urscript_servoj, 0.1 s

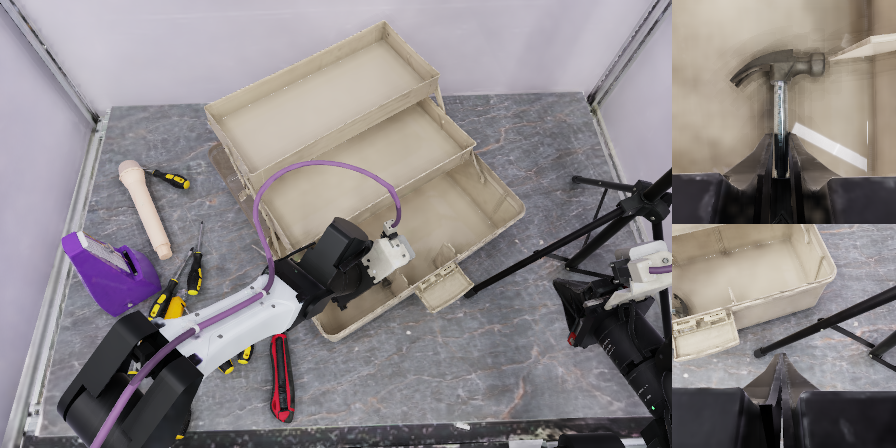R joints 0 28 40 -31 -12 -4, 229 -264 246, 92 22 -31, 24 -97 0, 0. L joints -43 105 63 -9 8 22, 316 -1 44, 36 -52 -77, -90 -43 -13, 9. Camera 28 37 842, 45 0 -89, -3 -100 -1
servoj([0.0048, 0.4843, 0.7060, -0.5417, -0.2123, -0.0651]) # right
rq_move(255) # right
servoj([-0.7493, 1.8368, 1.1015, -0.1596, 0.1353, 0.3844]) # left
rq_move(230) # left

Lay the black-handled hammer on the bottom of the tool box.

servoj([-0.7464, 1.8625, 1.0617, 0.0402, 0.1766, 0.3648]) # left
rq_move(255) # left
